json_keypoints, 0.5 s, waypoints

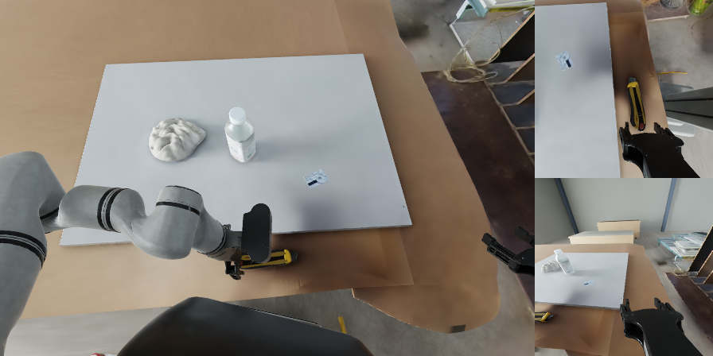R 335 -418 202, 76 33 -56, 38 -92 -2, 63. L 214 88 59, 3 -17 -99, -99 -14 0, 63. Camera 132 7 721, 41 9 -91, 21 -98 0
{"right": {"points": [243.7, -457.1, 269.5, 319.0, -379.5, 203.0, 350.7, -456.0, 201.2]}, "left": {"points": [211.1, 107.9, 177.0, 173.3, 82.1, 58.5, 255.3, 94.0, 58.8]}}

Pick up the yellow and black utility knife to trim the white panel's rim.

{"left": {"points": [211.8, 100.7, 136.4, 174.3, 73.3, 18.3, 255.9, 85.9, 18.3]}}
